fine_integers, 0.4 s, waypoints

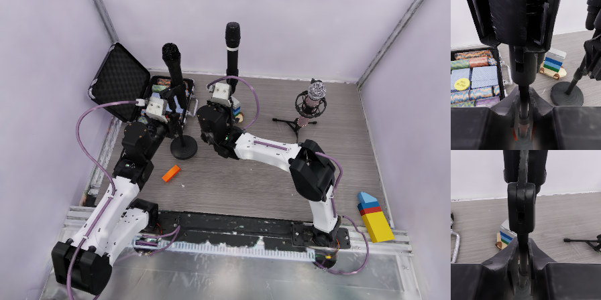R 393 51 234, 97 -24 -5, -23 -97 11, 12. L 307 226 256, 96 -29 -5, -29 -96 4, 11. Camera -165 33 912, 47 2 -88, 7 -100 1
39278,5144,23380,21082,-1422,19855,1156,30710,22556,25644,21066,-2642,19908,1106

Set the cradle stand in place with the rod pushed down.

38585,3663,26959,21146,-1890,20452,0,30902,22162,25823,21269,-1993,20464,0
